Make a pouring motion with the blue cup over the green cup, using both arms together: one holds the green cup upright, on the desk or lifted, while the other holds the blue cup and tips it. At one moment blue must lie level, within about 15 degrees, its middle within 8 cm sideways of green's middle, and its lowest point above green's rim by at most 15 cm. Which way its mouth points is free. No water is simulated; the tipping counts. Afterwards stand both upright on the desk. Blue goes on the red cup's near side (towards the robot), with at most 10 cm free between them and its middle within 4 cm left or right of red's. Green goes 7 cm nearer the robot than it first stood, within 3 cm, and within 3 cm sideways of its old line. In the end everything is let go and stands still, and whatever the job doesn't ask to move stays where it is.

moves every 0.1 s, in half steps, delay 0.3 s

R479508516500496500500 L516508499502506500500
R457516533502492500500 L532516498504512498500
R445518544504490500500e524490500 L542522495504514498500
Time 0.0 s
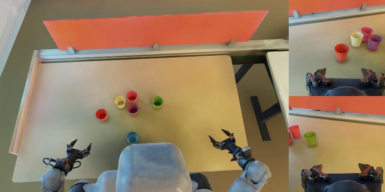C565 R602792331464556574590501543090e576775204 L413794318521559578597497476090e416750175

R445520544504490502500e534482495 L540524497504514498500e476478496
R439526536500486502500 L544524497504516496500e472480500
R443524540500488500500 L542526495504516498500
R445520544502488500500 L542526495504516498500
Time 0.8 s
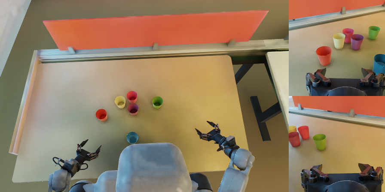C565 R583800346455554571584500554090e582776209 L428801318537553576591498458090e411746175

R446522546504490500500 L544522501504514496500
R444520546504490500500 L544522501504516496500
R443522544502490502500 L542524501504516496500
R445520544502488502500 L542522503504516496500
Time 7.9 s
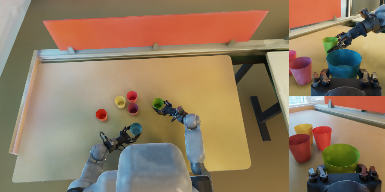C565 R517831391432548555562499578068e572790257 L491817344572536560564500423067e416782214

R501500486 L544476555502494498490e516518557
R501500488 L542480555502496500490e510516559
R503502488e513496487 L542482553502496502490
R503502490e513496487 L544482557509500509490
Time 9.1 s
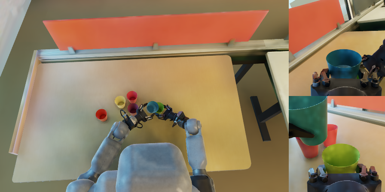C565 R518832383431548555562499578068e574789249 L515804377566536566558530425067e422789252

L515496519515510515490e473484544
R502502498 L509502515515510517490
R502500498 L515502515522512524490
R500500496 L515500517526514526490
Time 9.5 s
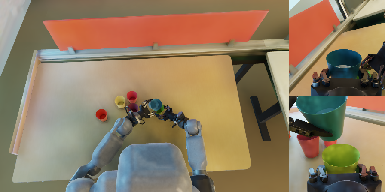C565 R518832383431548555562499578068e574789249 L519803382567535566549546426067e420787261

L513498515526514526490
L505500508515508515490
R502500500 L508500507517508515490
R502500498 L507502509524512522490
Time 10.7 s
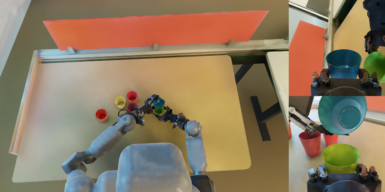C565 R518832381432548555562499578068e574789247 L523803388566536566497589454067e410778278

R500504498 L502500500537520537490
R498504498 L504498498538522535490
L502500498521512520490
L502502500506504506490
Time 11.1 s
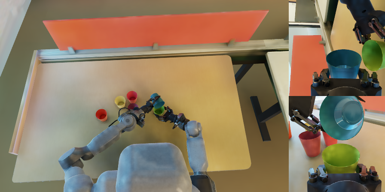C565 R519831381432548555563499578068e575789246 L523804388566537566470593478067e406774283

hold
hold
hold
hold
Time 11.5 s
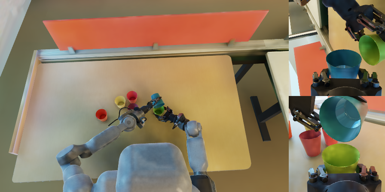C565 R518832380432548555562499578068e575789246 L524804388566536565458590492068e404771285

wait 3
L502500500476486474490
L500500500451474450490
L498500500436464437490
L494498504431460433490
L498496502429460429490
L496496504431460429490
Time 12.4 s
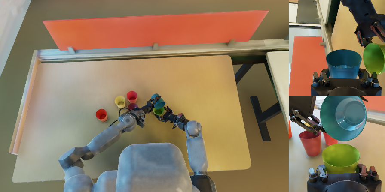C565 R518832380432548555562499578068e575789246 L524804388567536565482593467068e408775281

L469498492451472450490
L443502478470482470490
R500502500 L428502475476484476490
R500504500 L434500469476486476490
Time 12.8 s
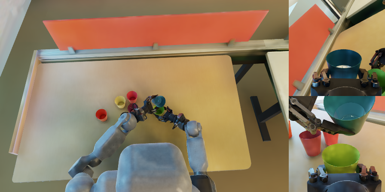C565 R518832380432548555562499578068e575789246 L524803388567536565536561429068e418784270

L434500469476486476490
R498502500 L432500469476486474490
R498502500 L432500469476486474490
R498504500 L430502471476484476490
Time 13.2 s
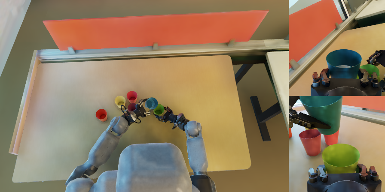C565 R518832380432548555562499578068e575789246 L511804382567536565554538425068e416786259

R500504500 L434502471478484476490
R498504500 L434504469478484476490
R498504500 L432506469485488485490
R498504500 L432506469492492493490
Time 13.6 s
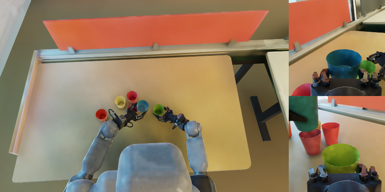C565 R518833380432548555562499578068e575789246 L498804376566535566566513426068e413787247

R498504502 L434506469
R498504502 L434506469
R498504502 L434508469500496500490
R500502502502502500490 L434510469
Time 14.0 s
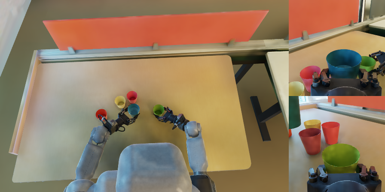C565 R518834380432548555562499578068e575789246 L484806370565536568572500431068e410785236

R500502502 L436510467
R498504500 L432512469500498500490
R500504500 L434514469500496500490
R500506500 L436516467
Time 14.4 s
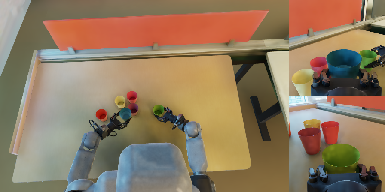C565 R518834380432547556563499578068e575789246 L471808364564535569574499432068e405781227

R502506500 L436520469500496500490
R500506500 L434522471
R500504502 L436528469
R500504502 L436528471498496502490
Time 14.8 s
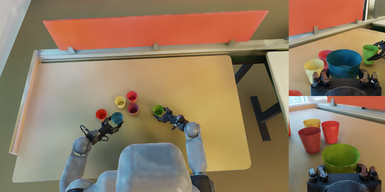C565 R518835380432547556563499578068e575789246 L459810358562535570575500434068e400776219

R500504502 L438534471
R498504502 L442534470500496500490
L440542472
R498502502 L446548472
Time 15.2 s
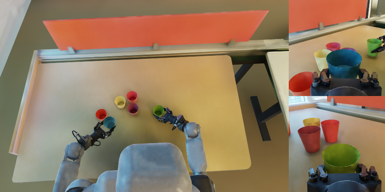C565 R518836380432547556563499578068e575789246 L446816352561535571576500435068e397772212

L465530485
R500502502 L473530490498496500490
L477532490
R498502502 L475540488
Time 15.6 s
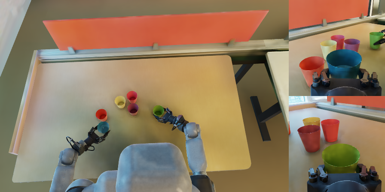C565 R518837380432547556563499578068e574789246 L436823347560535572577500436068e396769209

L487524491
L494520496
R500500502 L498520498
L496524496
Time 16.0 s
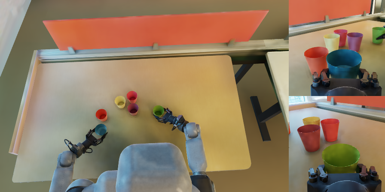C565 R518837380432547556563499578068e574789246 L432829345558535573578500438068e397769209

L498518496
L498514498
L498512498
R500502500 L498510498
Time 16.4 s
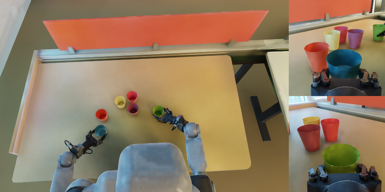C565 R518837380432547556563499578068e574789246 L431833345558535573578500438068e397770209

L500510498
L500510498
L500508498
L500504498
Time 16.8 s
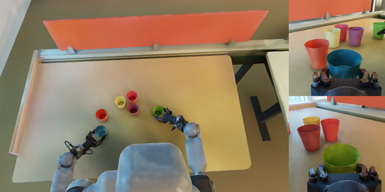C565 R518837380432547556563499578068e574789246 L430836344558535573578500438068e398771210

hold
L500504498
L500504498
hold
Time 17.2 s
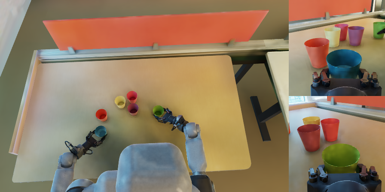C565 R518838380432547556563499578068e574789246 L430837345558535573578500438068e398771210

hold
hold
R500500500500500500523 L500502498498500500523
R500500500500500500523 L500502498498500500523
R500500500500500500520 L500500498500500500520
R500500500500500500507 L500496502502500500506
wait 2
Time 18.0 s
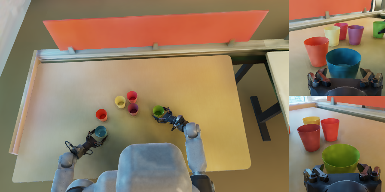C565 R518838380432547556563499578085e574789246 L430837344559536573578499437086e398771210

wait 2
R515482487 L487480485
R530462474 L474462470
R549440463 L463440457
R555430458 L461426451
R555420460 L463418453
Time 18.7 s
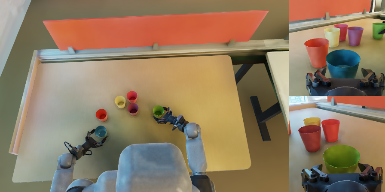C565 R519835379432547556563499578089e575789244 L429835342559535573578500438089e397769208

R553416460 L465416455
R532448476 L480446474
R515484491 L495482492
R500500496 L504498498
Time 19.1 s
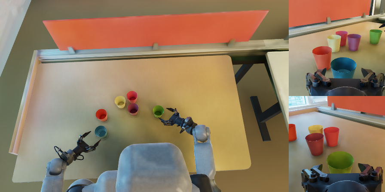C565 R529821371432547556563499578089e581786237 L421820333558535573578499438089e393760199

hold
hold
hold
hold
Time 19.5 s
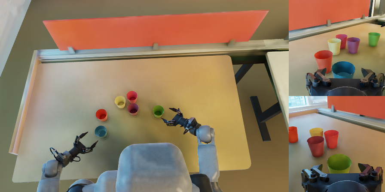C565 R532817370432547556563498577089e584784234 L419816331558535573578500438089e392756195

hold
hold
hold
hold
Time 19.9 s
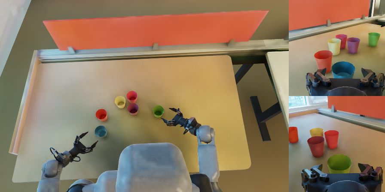C565 R532816370432547556563499578089e584784234 L419816331558535573578500438089e392756195

hold
hold
hold
hold
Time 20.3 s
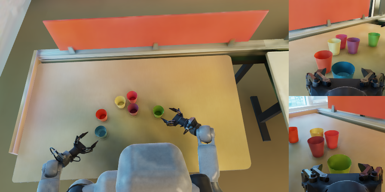C565 R532816369432547556563499578089e584784234 L419816331559535573578500438089e392756195

hold
hold
hold
hold
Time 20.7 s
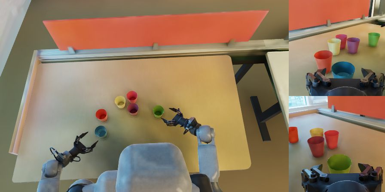C565 R532816369432547556563499578089e584784234 L419816331559535573578500438089e392756195

done
